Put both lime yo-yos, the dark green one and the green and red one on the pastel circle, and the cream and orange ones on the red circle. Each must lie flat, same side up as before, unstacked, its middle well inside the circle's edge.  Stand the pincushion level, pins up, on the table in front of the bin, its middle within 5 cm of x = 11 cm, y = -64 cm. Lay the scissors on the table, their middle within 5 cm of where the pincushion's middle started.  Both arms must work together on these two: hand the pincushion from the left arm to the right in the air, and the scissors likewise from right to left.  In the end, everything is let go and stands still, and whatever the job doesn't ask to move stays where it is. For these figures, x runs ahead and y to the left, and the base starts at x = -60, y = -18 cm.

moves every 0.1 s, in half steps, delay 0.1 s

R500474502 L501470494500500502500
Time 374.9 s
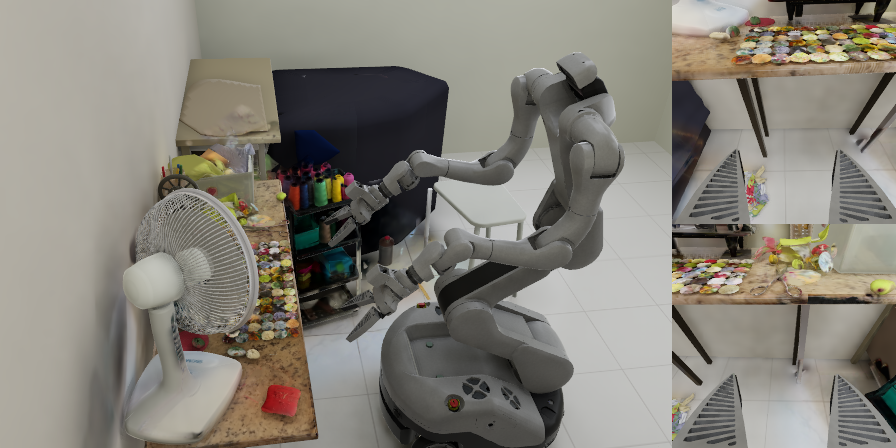C534 R491820702424564493490499599119e638761705 L503822590426566493491501600119e649761591 E500533

R500450504500500504500 L501442488500500504500
R493414507499500508500 L500406474499500508500
R493396511499498508500 L501386466501500510500
R485388515497496508500 L492380449501500510500
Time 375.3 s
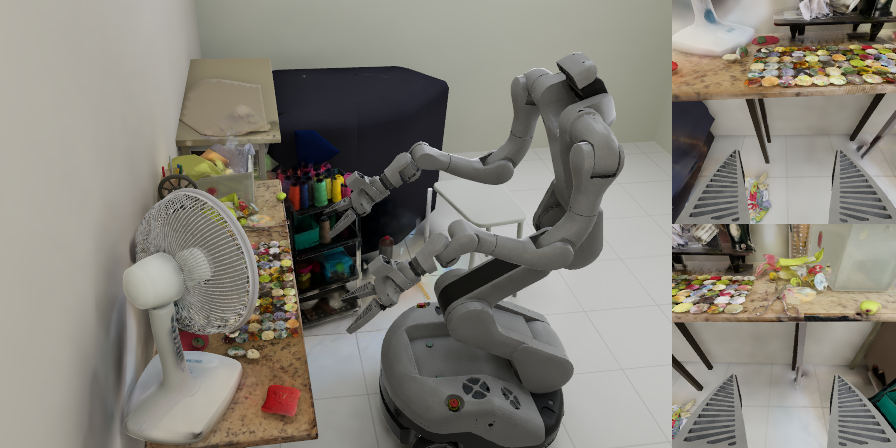C534 R491806703422562492489499599119e636761707 L503805585423563492491501600119e649760588 E500533

R470378517497494510500 L484382436499502508500
R448388525499488508500 L467396415499504508500
R429398532499482506500 L459408400499504506500
R410422542502478504500 L452434385498504504500
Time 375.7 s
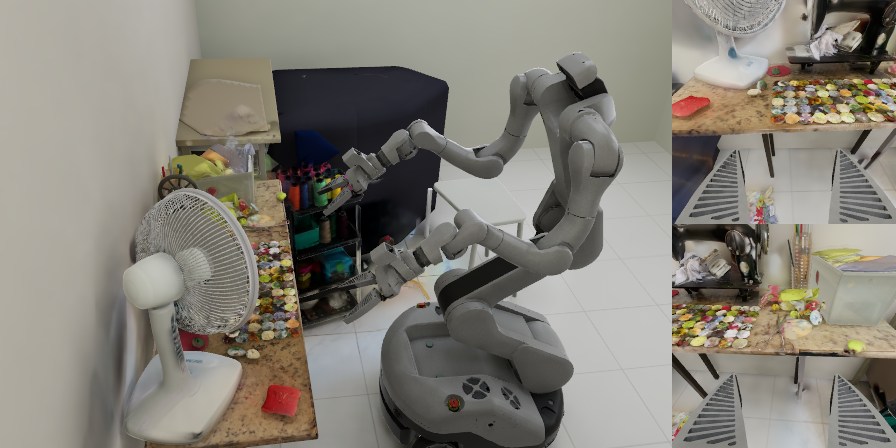C534 R482785707420558484481500598119e626757715 L498785570420559494493500600119e644755577 E500533

R400440545502476502500 L446450381
R412454542502482502500 L445460375498504502500
R429460532502486504500 L443462376
R452472518500488502500 L453468391500502502500
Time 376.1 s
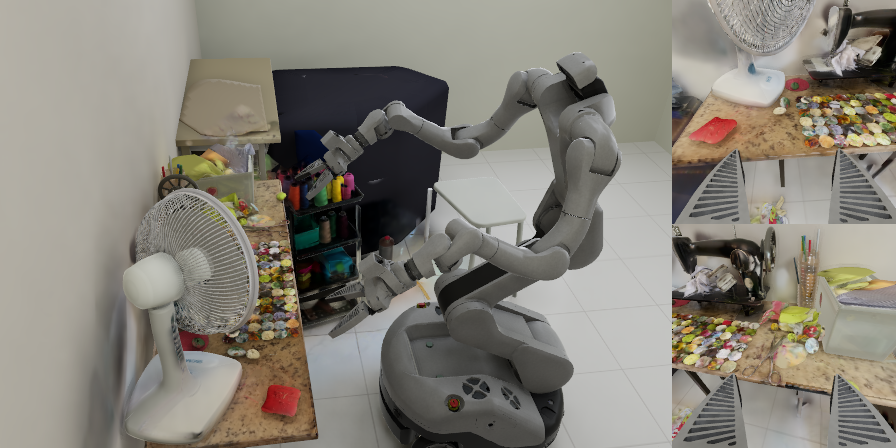C534 R466778714423558474468499595119e610749728 L488779547419559496496501600119e636745563 E500533

R465478513500492502500 L462472412500502502500
R481484506 L473480439
R492492497 L479484460
R499496494 L487490485
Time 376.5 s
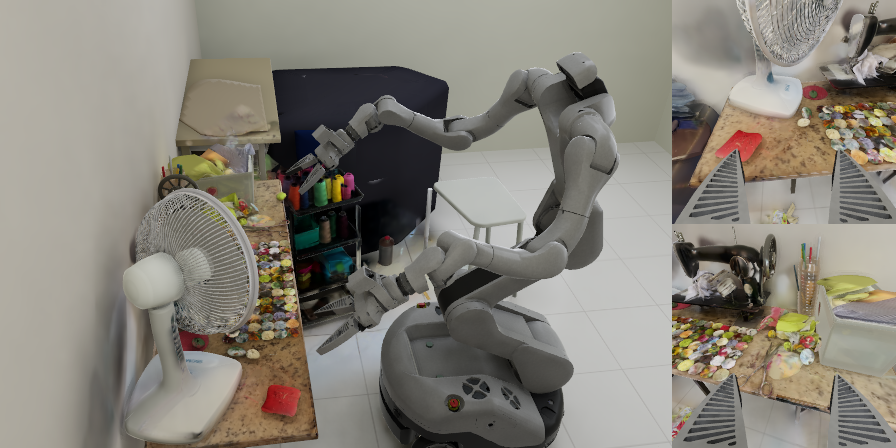C534 R462776716423557472465499594119e605745731 L482776533419559497496501600119e631736555 E500533

R499496494 L494492495
R499496494 L498496504
R499496494
R498498496
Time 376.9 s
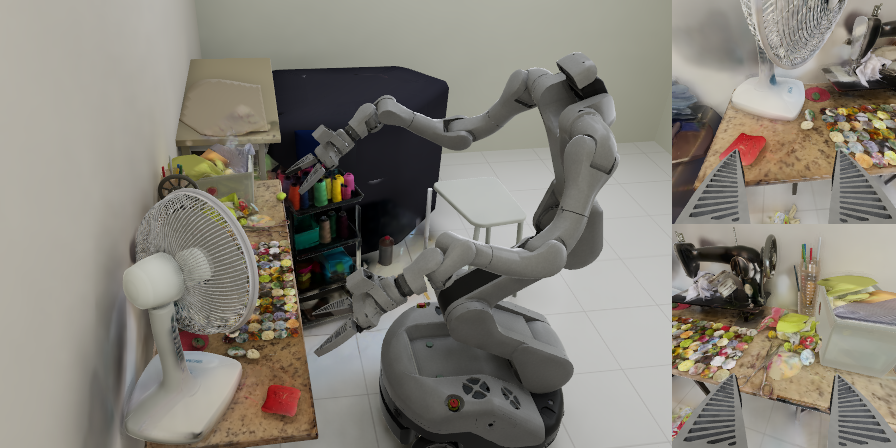C534 R462775716423557471464499593119e605745731 L482775532419558496496501600119e630735555 E500533

hold
hold
hold
hold
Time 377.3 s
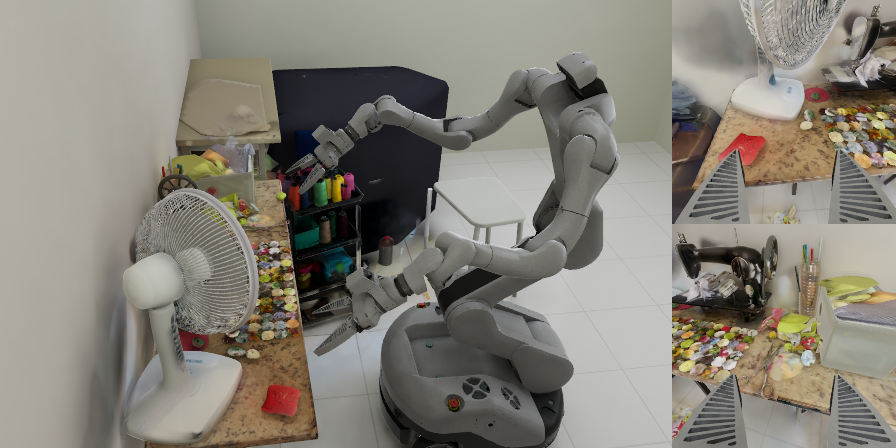C534 R462775715423557471464499593119e605745731 L482775533419558497497501600119e631735555 E500533

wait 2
R510500501 L510500501 B505500501
R522500504 L520500504 B510501501
R529506509 L528504502500502500500 B515501501
R531510511 L528508502 B519501500
R531510509 L528508500 B521502500
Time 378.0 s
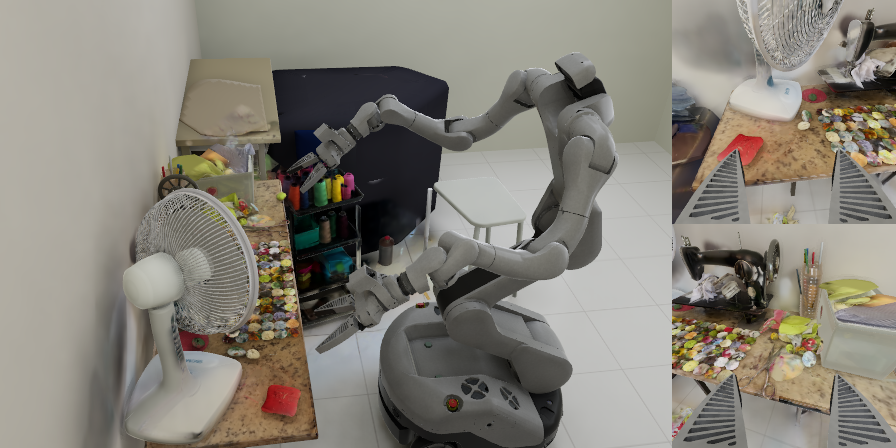C534 R463774715423556471464499593119e606747732 L483774534418557498498501600119e632737554 E500533

R531510511 L530506503 B521502500
R531510511 L530506503 B522502500
R531510511 L530508503 B522503501
R531510511 L528508504 B522503501
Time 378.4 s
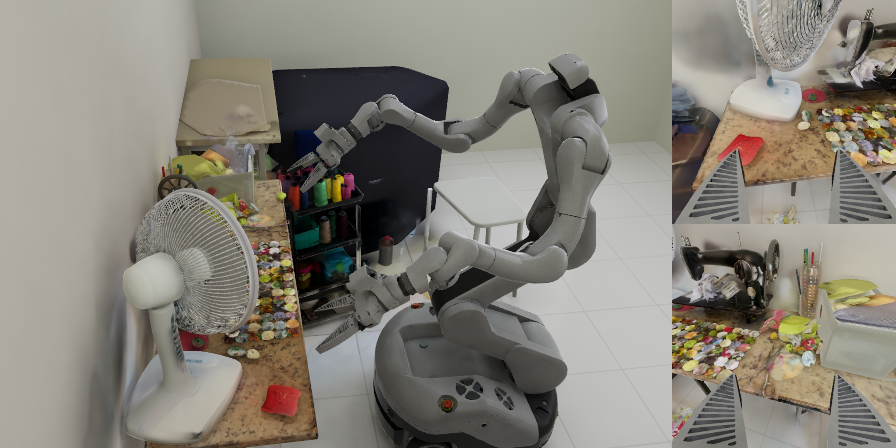C534 R463774715423556471464499593119e605749733 L483774534418557498498501600119e631739554 E500533

R531510511 L528506504 B522503500
R531510511 L530506505 B522503500
R531510511 L530508505 B521503501
R531510511 L530508507 B521504501
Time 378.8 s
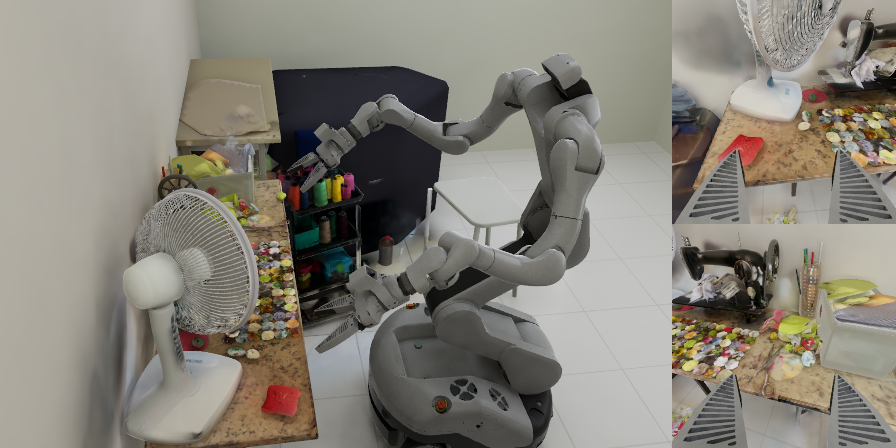C534 R463774716423556471464499593119e604751734 L483774534418557498498501600119e631741553 E500533

R531510511 L528508506 B521504501
R531510511 L528508506 B522504501
R531510511 L528508504 B522503501
R531510511 L530506505 B522503500
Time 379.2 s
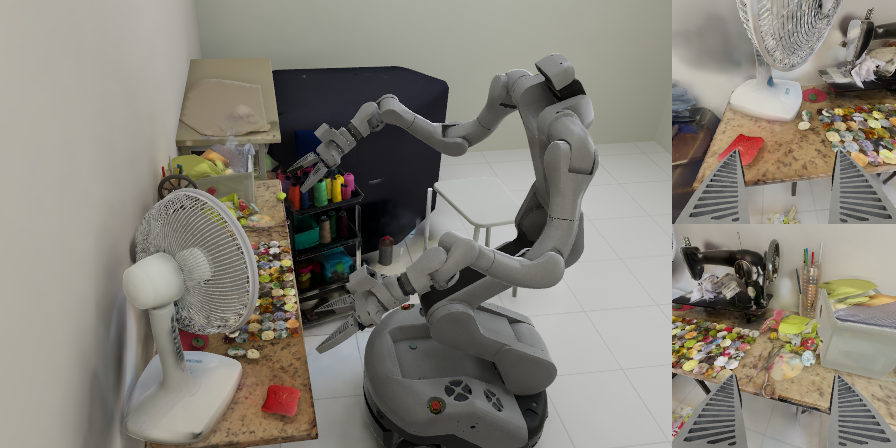C534 R463774715423556470464499593119e603753734 L483774534418557498498501600119e630743553 E500533

R531510511 L530506505 B522503500
R531508509 L530508507 B522503501
R531508509 L528508506 B522504501
R531508511 L528508505 B522504501
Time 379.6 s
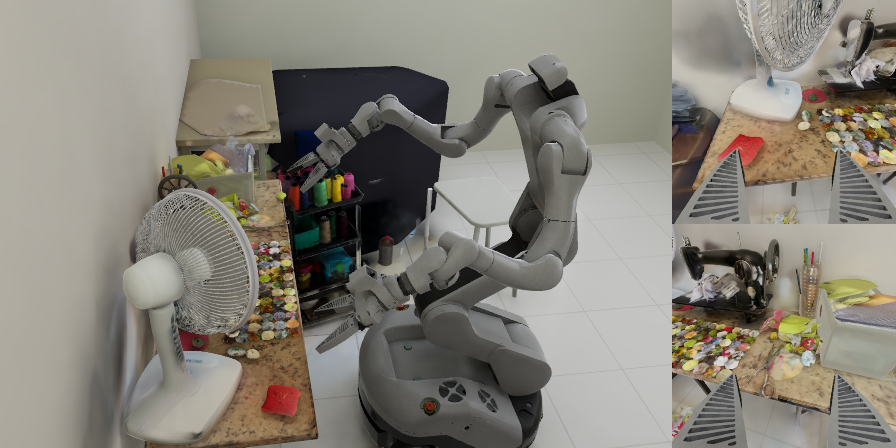C534 R463774715423556470463499593119e602754734 L483774534418557497498501600119e629744552 E500533

R531510511 L530506505 B522504501
R531510511 L530506505 B522504501
R531510511 L530508507 B522503500
R531510511 L528508505 B521503500
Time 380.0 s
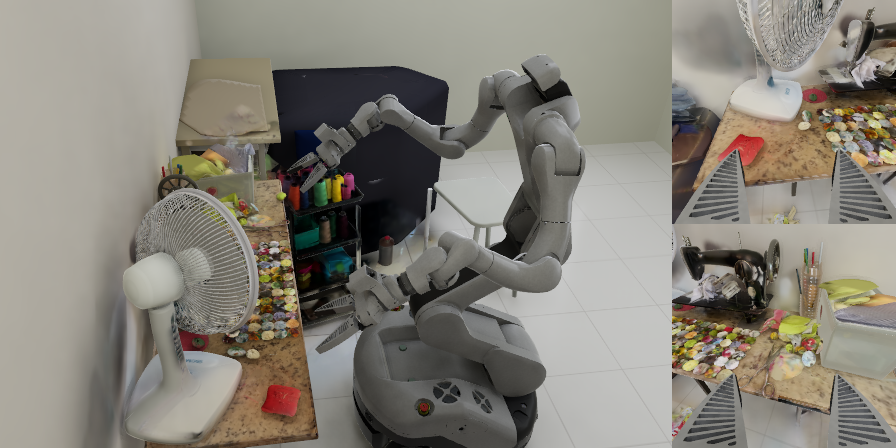C534 R463774715423556470463499593119e601756734 L483774534418557497498501600119e629746552 E500533

R531508511 L528508505 B521503501
R531508509 L530506505 B521503501
R531508509 L530506505 B522503501
R531510509 L530506505 B522503501
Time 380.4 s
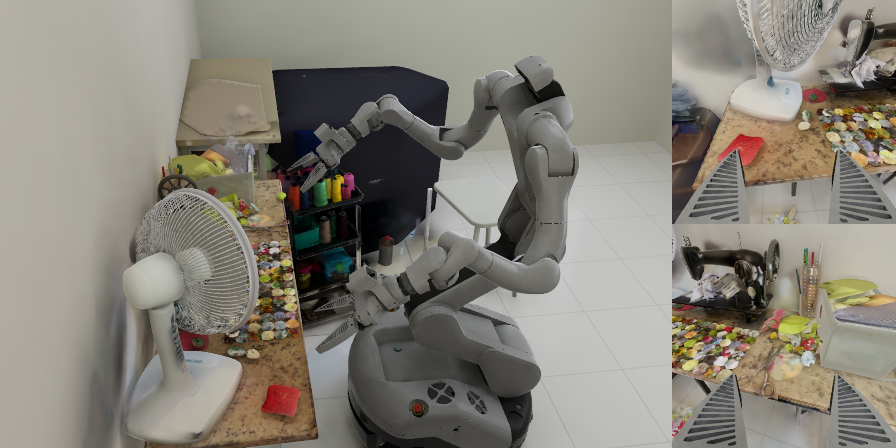C534 R463774716423556470463499593119e600757735 L483774534418557497498501600119e628747552 E500533

R531510509 L530506505 B522504501
R531510509 L528508505 B522504501
R531508509 L528508505 B522504500
R531508509 L530506505 B522504500
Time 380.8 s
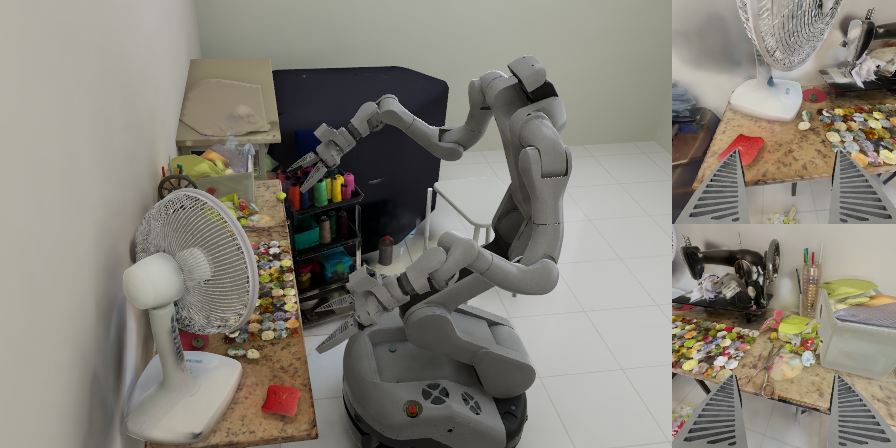C534 R463774716423556470463499593119e599758735 L483774534418557497497501600119e628748552 E500533

R531508509 L530506505 B522503501
R531510509 L530506505 B522503501
R531510509 L530506505 B522503501
R531510509 L530506505 B522503501
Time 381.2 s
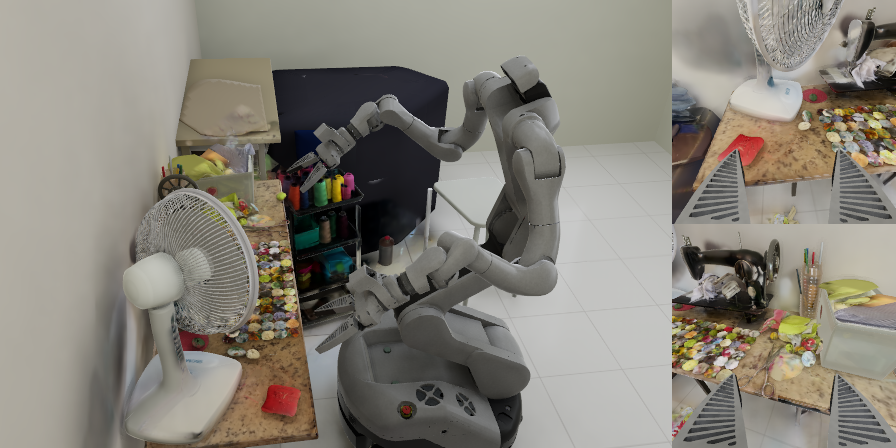C534 R463774716423556470463499593119e599759734 L483774534418557497497501600119e627748553 E500533

R531508509 L528508505 B522503500
R531508509 L528508505 B521504500
R531508511 L530506505 B521504501
R533508509 L530506505 B521504501
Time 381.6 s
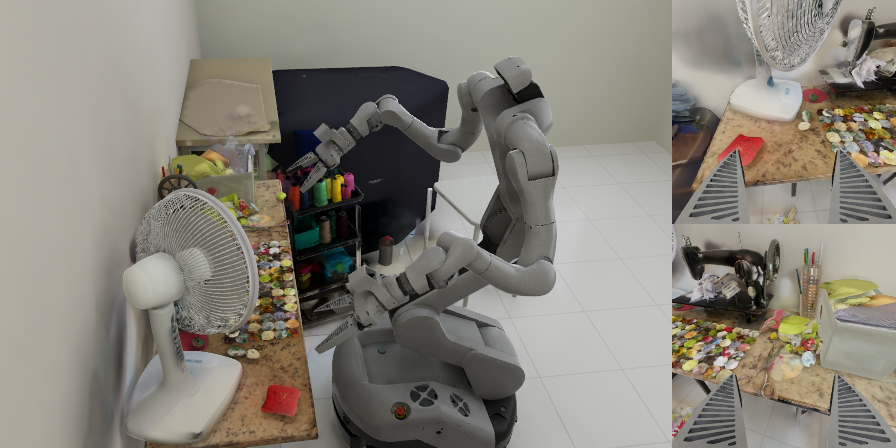C534 R463774716423556470463499593119e598759734 L483774534418557497497501600119e627749553 E500533

R533508509 L530506505 B522503501
R531510509 L530506505 B522503501
R531510511 L530506503 B522503501
R531508509 L530506503 B522503501
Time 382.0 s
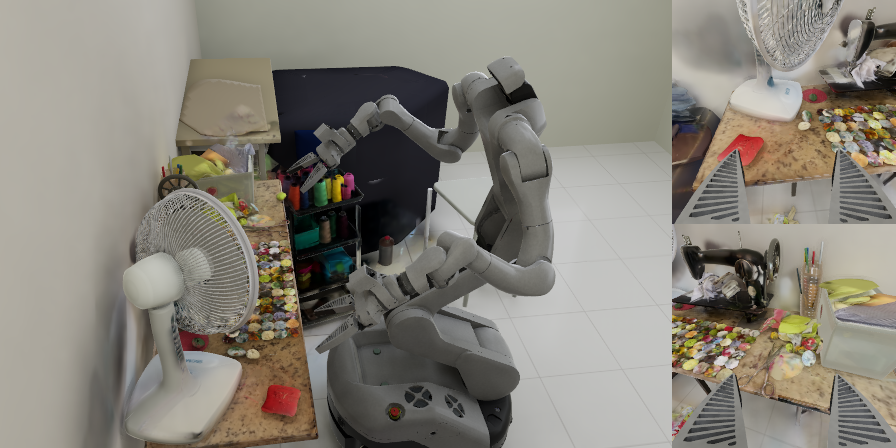C534 R463774716423557470463499593119e598760734 L483774534418557497497501600119e627749554 E500533

R531506509 L530506505 B522503500
R529506509 L530506505 B522503500
R529506509 L530506505500502498500 B522504501
R529504509 L530506503 B522504501
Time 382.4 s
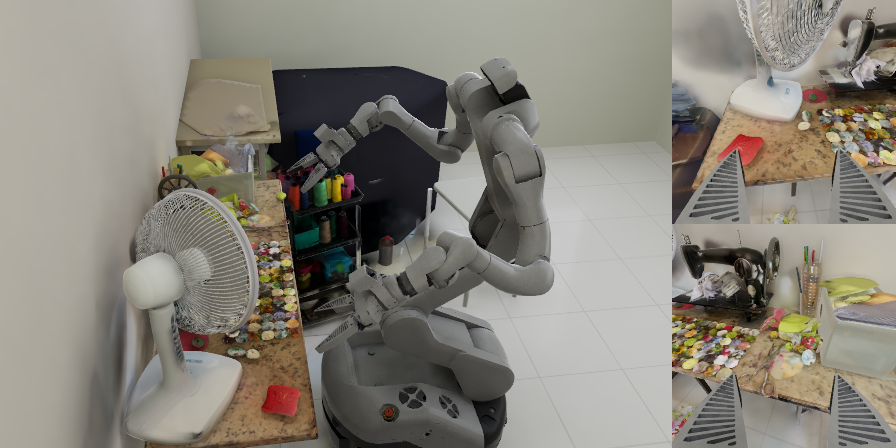C534 R463775716423557470463499593119e598760733 L483774534418558498498501600119e626749554 E500533

R529504509 L528504503 B522504501
R529504509 L526504503 B522504501
R531504509500504498500 L528504505 B521503501
R531504509 L528502503 B521503501
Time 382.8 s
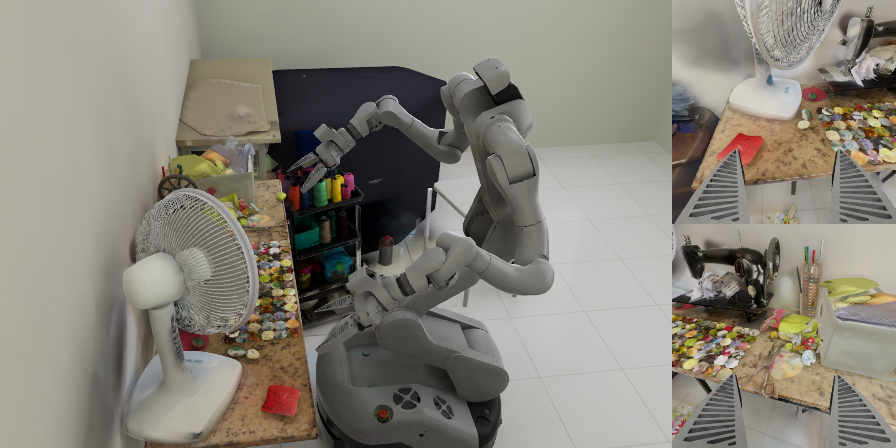C534 R463774715423557470463499593119e598760732 L483774534419558498498501600119e626749555 E500533

R531508511 L528502505 B521503501
R529508513 L528502505 B522503500
R529506511 L528504503 B522503500
R529504509 L528504503 B522504501
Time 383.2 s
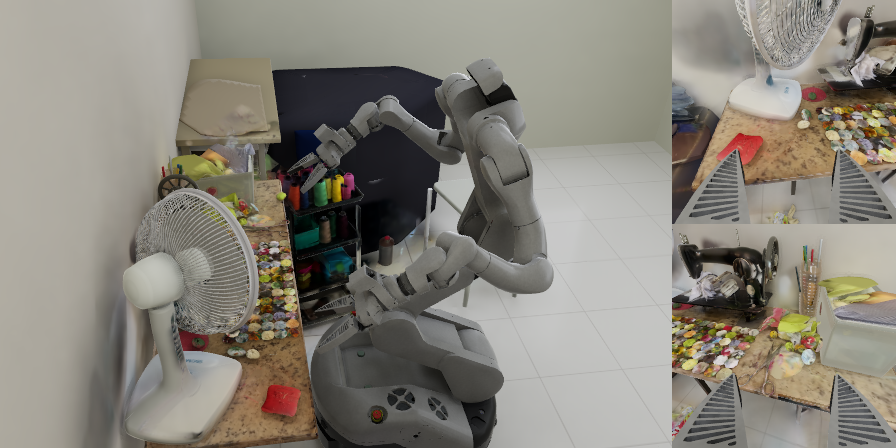C534 R463775716423557471464499593119e598759731 L483774534419558498498501600119e626748556 E500533

R531504509 L528504503 B522504501
R529504509 L528502505 B522504501
R529506509 L528502505 B522503501
R529504509 L528502503 B522503501
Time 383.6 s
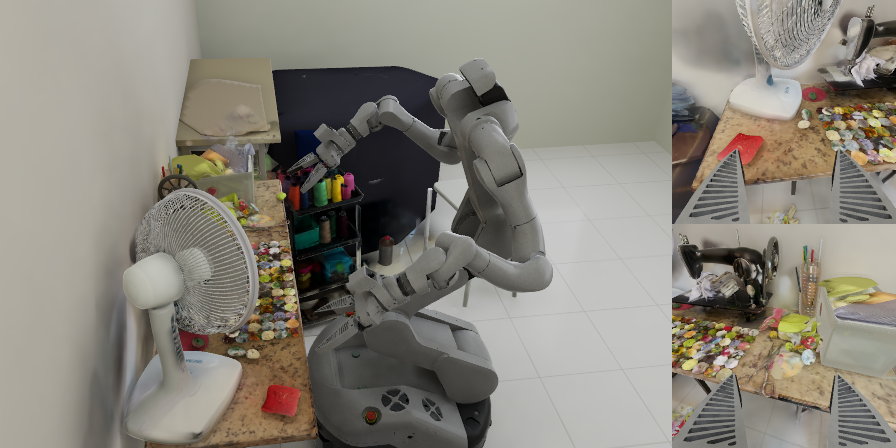C534 R463775716423557471464499593119e598759730 L483774534419558498498501600119e626748558 E500533

R531504509 L528502503 B522503501
R531504509 L528502503 B522503500
R531506509 L528504505 B521504500
R529504509 L528504503 B521504501
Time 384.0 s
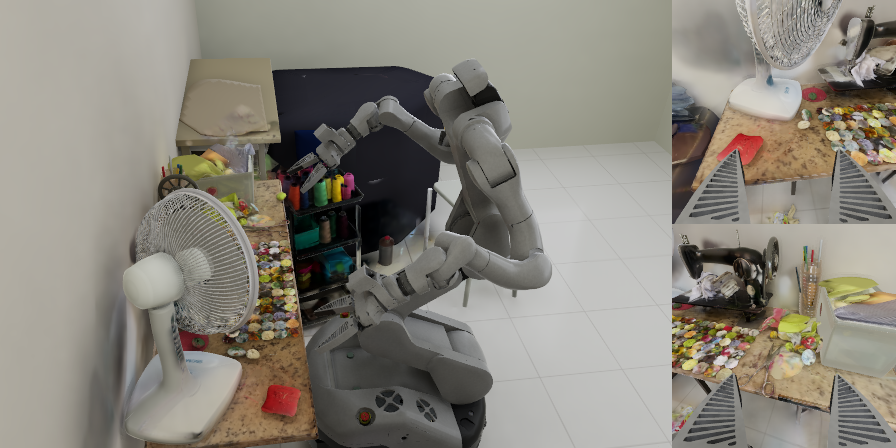C534 R463775716423557471464499593119e599758728 L483774534419558498498501600119e626747559 E500533

R529504509 L528502503 B521504501
R529504509 L528502503 B522503501
R531504509 L528502505 B522503500
R531504511 L528502503 B522503500
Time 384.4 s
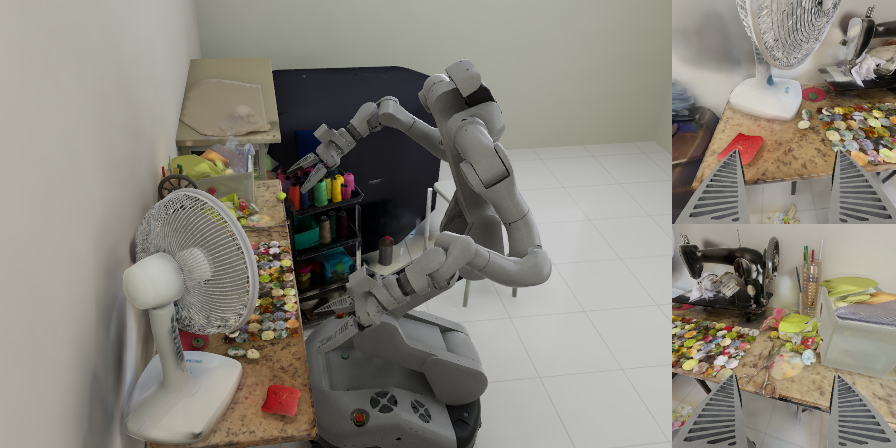C534 R463775715423557471464499593119e599756726 L483774534419558498498501600119e626745561 E500533

R519504508 L518502502 B517503501
R510504505 L510504499 B512503500
R506502505 L504502498 B507502500
R505504507
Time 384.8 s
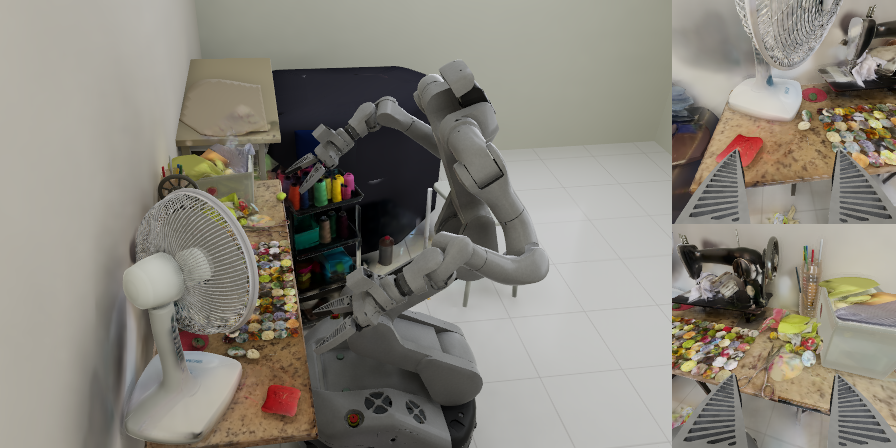C534 R462775715423557470464499593119e599755725 L481775534419558498498501600119e625745562 E500533

R503504506
R502502504
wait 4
R499512528500504500495
R497526554500510500495
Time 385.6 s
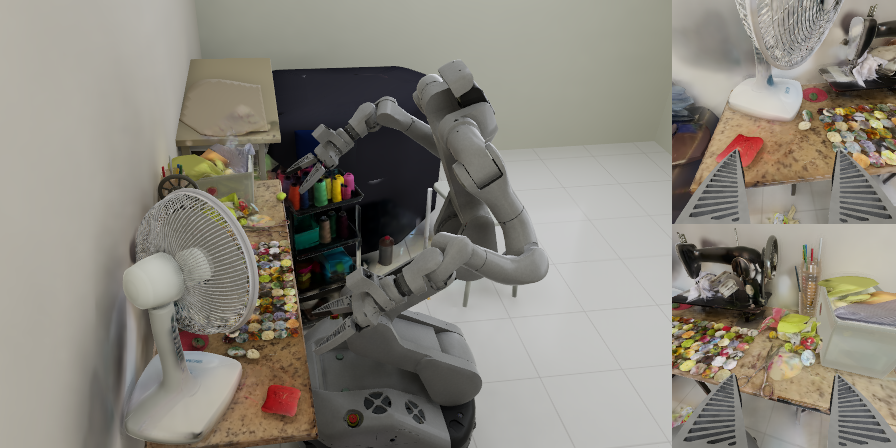C534 R462776718423557472465499594117e600755725 L481775534419558498498501600119e625745562 E500533

R495544584500516500489
R495552608502520500489
R495554604502518500489
R493550592500516500489
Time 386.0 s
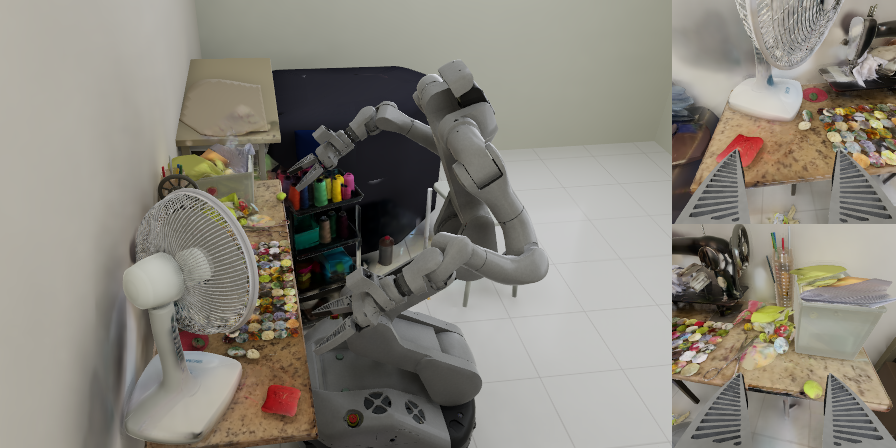C534 R461785735420557480476499597101e602755723 L481775534419558498498501600119e625745562 E500533

R492544561500512500489
R486536535502506500489
R485530511502502502489
R486528503502500502489
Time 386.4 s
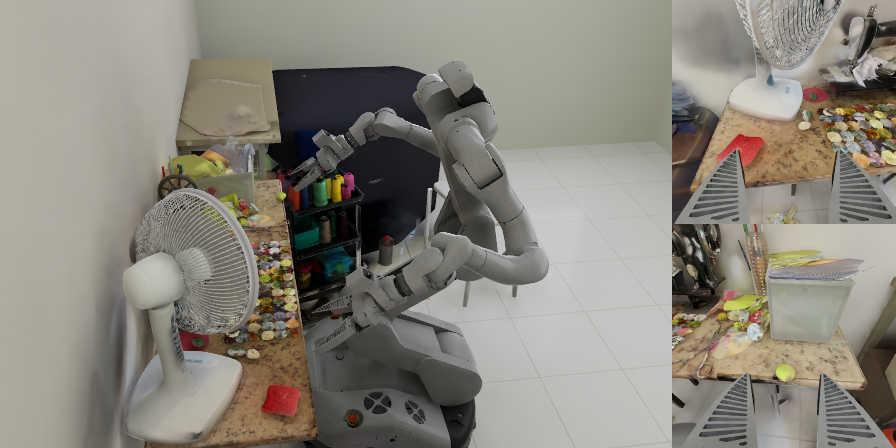C534 R460793744420557484481499598081e602755722 L481775534419558498498501600119e625745562 E500533

R490516499500500500489
R494504501500502500489
R494498499502500500489
R494498497502500500489
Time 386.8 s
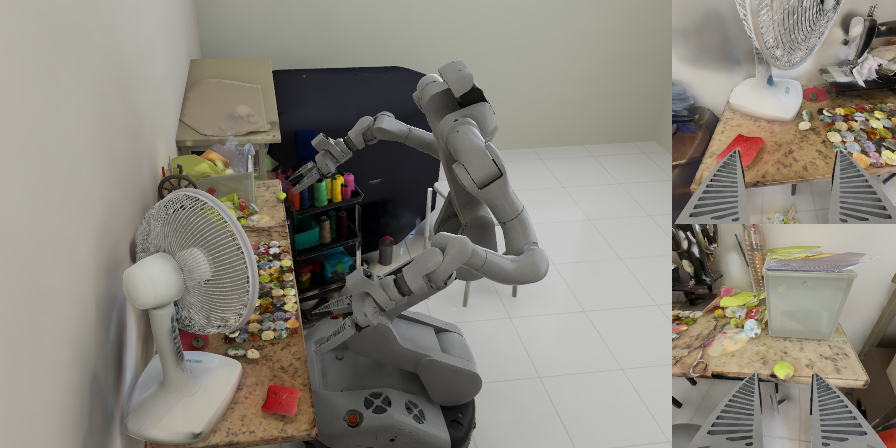C534 R459795744419557485481500598063e602755721 L481775534419558498498501600119e625745562 E500533

R496500498502500500489
R496500500500500500494
hold
hold
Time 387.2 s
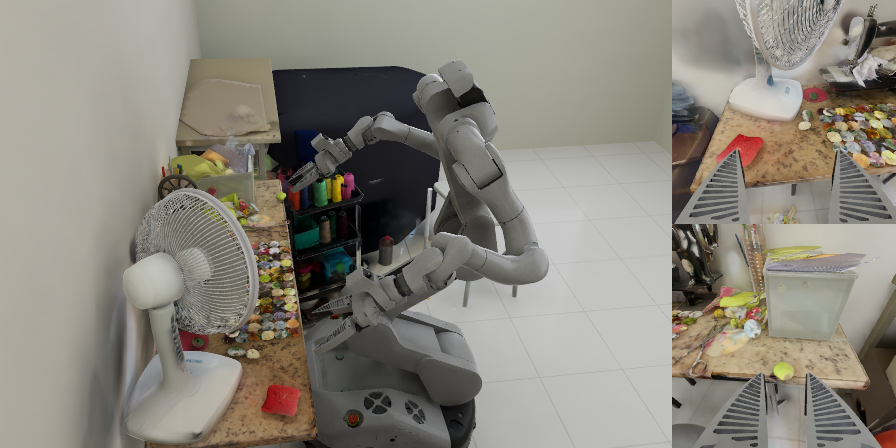C534 R459795744419557485481499598052e601755721 L481775534419558498498501600119e625745562 E500533

hold
hold
R482516494
R467534491
R458534494
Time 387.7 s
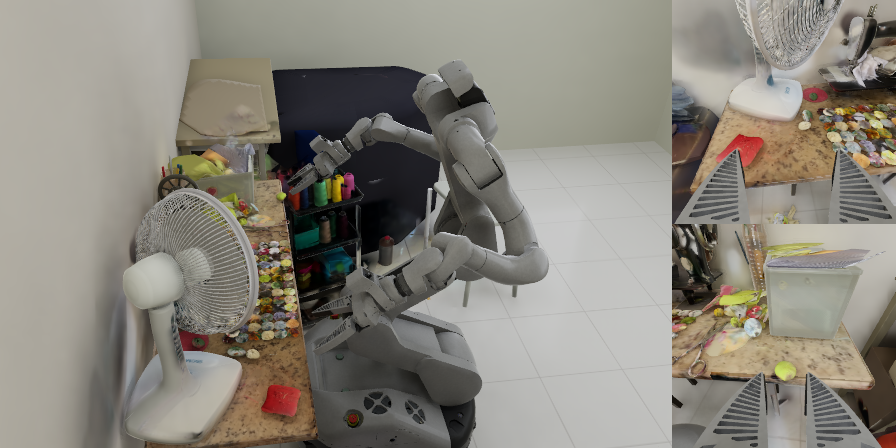C534 R456799742420558484481500598052e599756721 L481775534419558498498501600119e625745562 E500533

R458528496
R464520496
R470516499
R482506500502500502495
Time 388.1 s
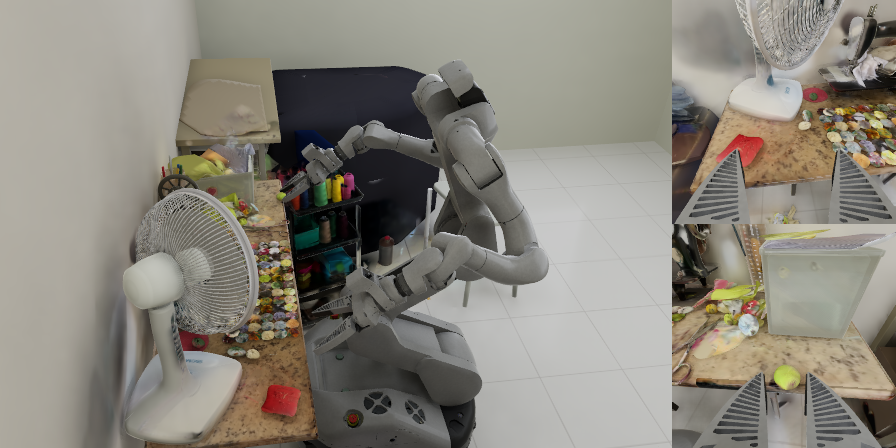C534 R450804741420558484481500598052e594758720 L481775534419558498498501600119e625745562 E500533

R492498501502500502495
R496496502502500502489
R498498502500500502489
R498500502500500502489
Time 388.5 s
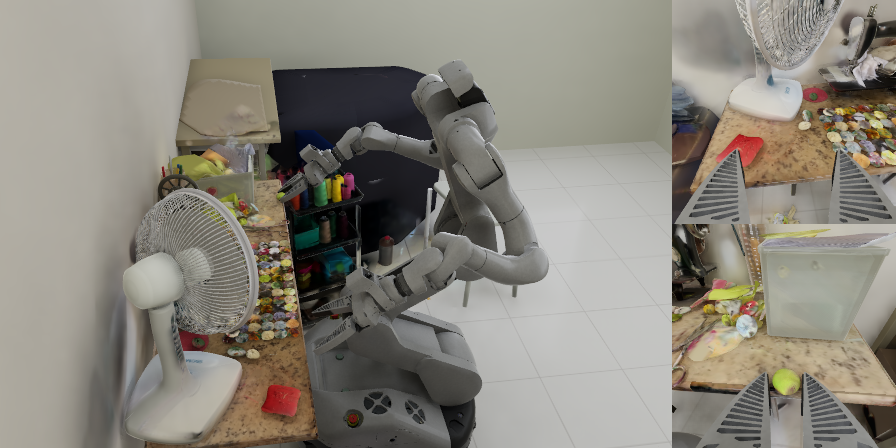C534 R449804741419557484481499598036e593759720 L481775534419558498498501600119e625745562 E500533

R500500502500500500489
R500498500500500500489
R500500500500500500489
R500500500500500500489
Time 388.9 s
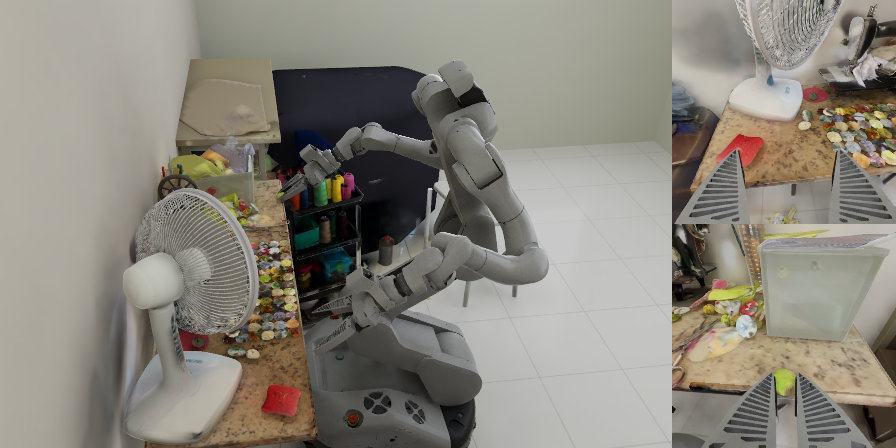C534 R449804741419557484481499598025e593759720 L481775534419558498498501600119e625745562 E500533

R500500500500500500495
R500500500500500500495
R500500500500500500495
R500500500500500500505
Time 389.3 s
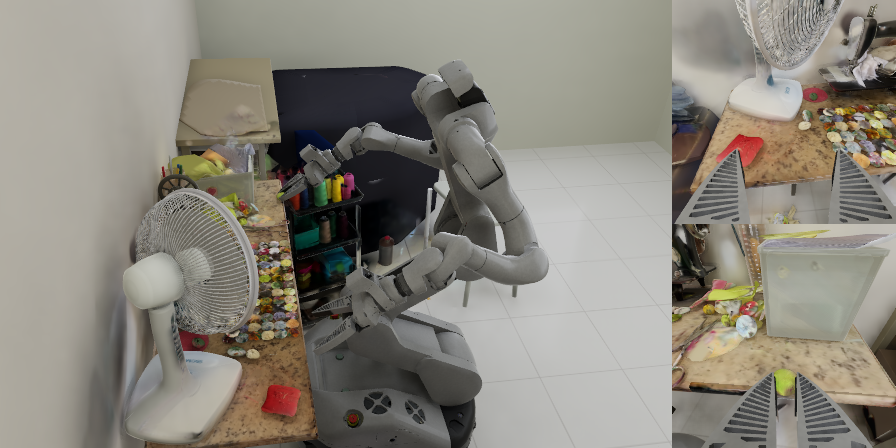C534 R449804741419557484481499598025e593759720 L481775533419558498498501600119e624743559 E500533

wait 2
R489482493500502500500 L496506483500508496495
R478464484 L489512469499518492495
R466460454500514500500 L479520450495528485500
R461466432500526500500 L474524435494536483500
R455466407498538502500 L472524423492540481500
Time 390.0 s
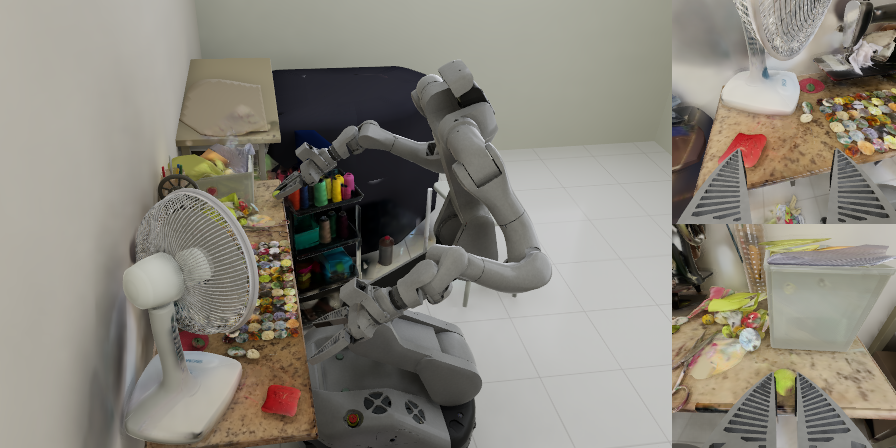C534 R443799733419558493490498599025e588760711 L479780525425565511515501599114e618734545 E500533

R450464394498544502500 L470524419492540481500
R454468401498542504500 L472522423492538481500
R458474415498536504500 L474520423492534483500
R471498447496524502500 L475512433493528487500e407404444
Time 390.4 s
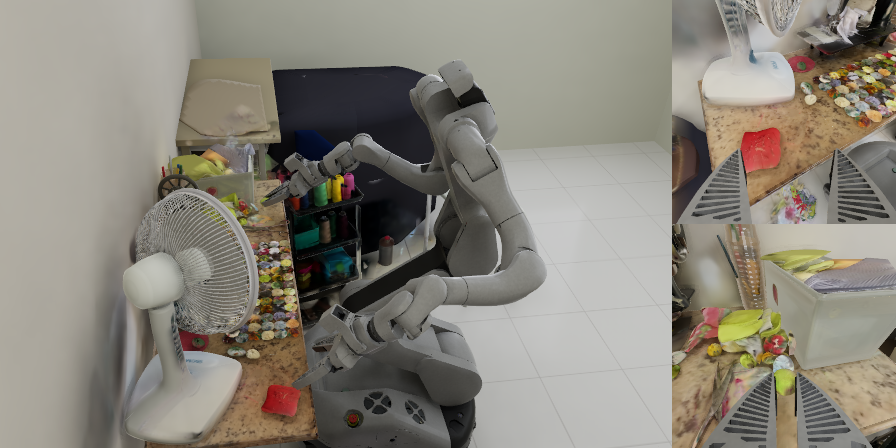C534 R435795714420557516518498598025e582761687 L475787512440575527542500591114e603717527 E500533

R475512469496514502500 L476504441493522491500e414410459
R485530490500506500500e494500499 L481506454493518493500
R488538495e502508522 L480508464494514495500
R494536501 L478504480498506500500
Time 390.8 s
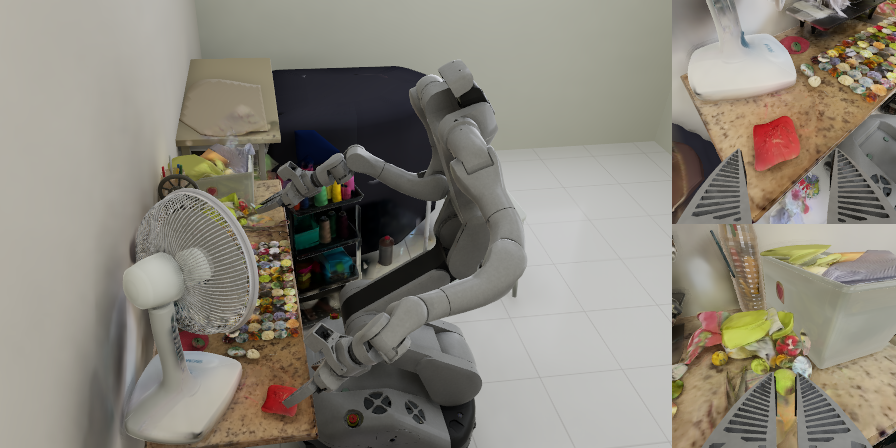C534 R431799710420557520524499597024e579759679 L473792504450580532554500584114e588705520 E500533

R500534504 L477502492e472484497
R504522504 L488504501e486486499
R504512502e503504512 L499500494
R504506502500500500515e501504510
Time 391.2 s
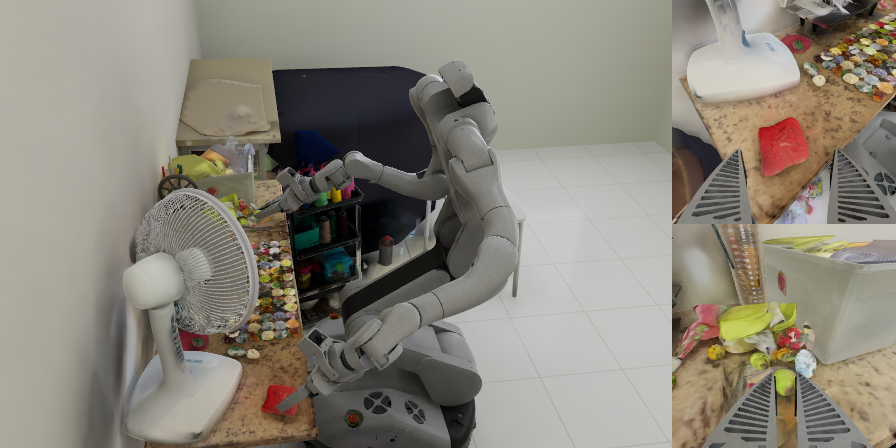C534 R431803710420557520524499597024e580759681 L470792503449579532554501584114e583703519 E500533

R504504504500500500515
R502504500500500498510
R502504500
hold
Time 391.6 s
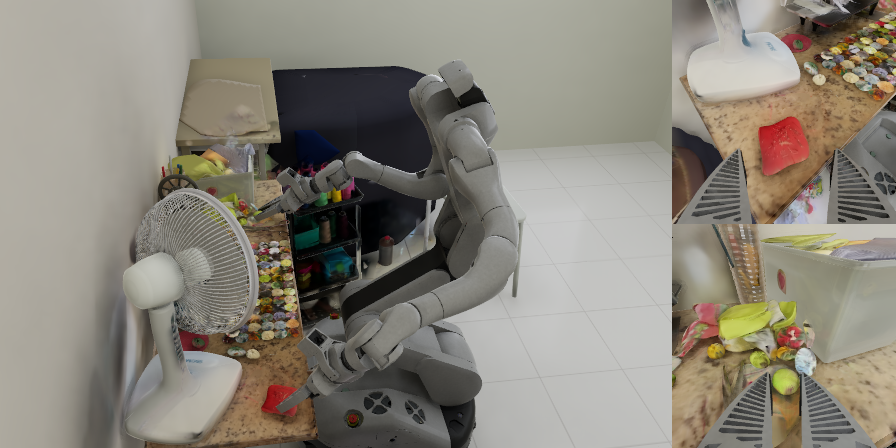C534 R431803710420557520524499597037e580759682 L470792503449579532554501584114e583703520 E500533

hold
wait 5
R516484498 L487522505500496500500
R535470493 L477542508500492500500
R556464486 L471542513500492500500
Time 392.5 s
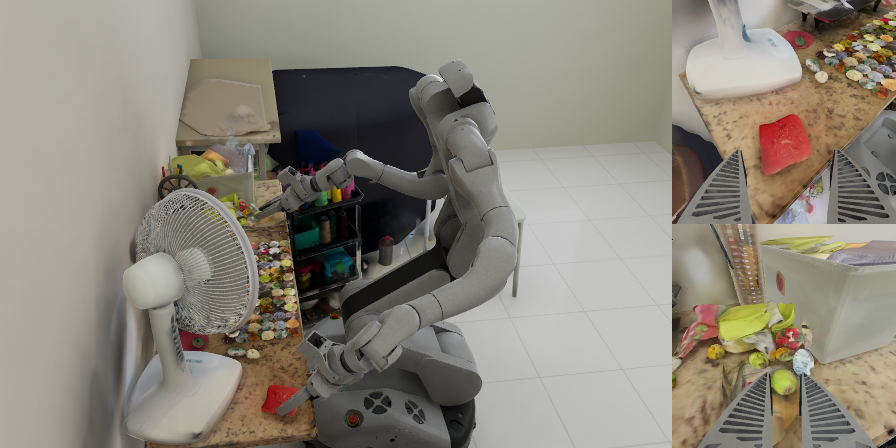C534 R434800710420557520524499597037e583759682 L469797503448580531552501586114e582704520 E500533

R566468483 L470534515
R581468478e577486516 L475526511
R593466477500498498500e588480525 L477520506
R576468480500486498500 L484508502500498502495
